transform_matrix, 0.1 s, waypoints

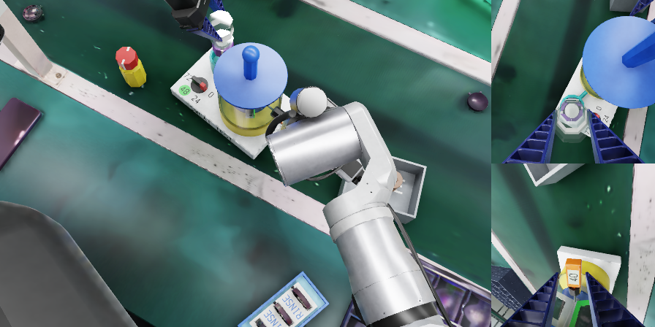R 469 115 108, 32 28 -91, -93 -9 -36, 39. L 481 335 160, 30 -41 -86, -81 -59 1, 42. Camera 188 -68 869, 21 24 -95, 75 -66 0
right matrix: 0.182 -0.930 0.319 0.469 -0.957 -0.093 0.275 0.115 -0.226 -0.356 -0.907 0.108; gripper: 0.039
left matrix: 0.512 -0.806 0.296 0.481 -0.693 -0.591 -0.412 0.335 0.507 0.006 -0.862 0.160; gripper: 0.042

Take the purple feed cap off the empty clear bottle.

right matrix: 0.185 -0.930 0.317 0.461 -0.956 -0.095 0.279 0.095 -0.229 -0.354 -0.907 0.124
left matrix: 0.524 -0.796 0.303 0.469 -0.684 -0.605 -0.408 0.335 0.508 0.007 -0.861 0.160; gripper: 0.030
